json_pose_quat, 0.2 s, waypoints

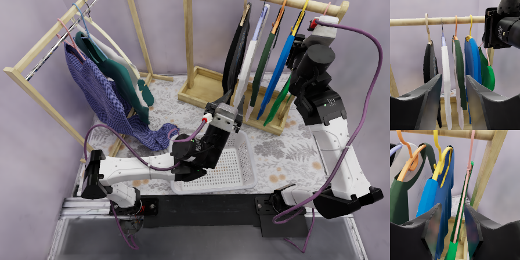R 348 -289 513, 94 -33 5, -34 -94 5, 33. L 180 -70 499, 79 -41 45, -45 -89 -2, 35. Camera -191 30 943, 52 2 -86, 0 -100 -2
{"right": {"position": [0.348, -0.289, 0.513], "rotation": [0.141, 0.682, -0.100, 0.711], "gripper": 0.033}, "left": {"position": [0.180, -0.070, 0.499], "rotation": [0.195, 0.506, -0.130, 0.830], "gripper": 0.035}}

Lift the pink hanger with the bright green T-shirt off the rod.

{"right": {"position": [0.355, -0.308, 0.539], "rotation": [0.179, 0.643, -0.149, 0.730]}, "left": {"position": [0.177, -0.070, 0.514], "rotation": [0.206, 0.489, -0.129, 0.838]}}
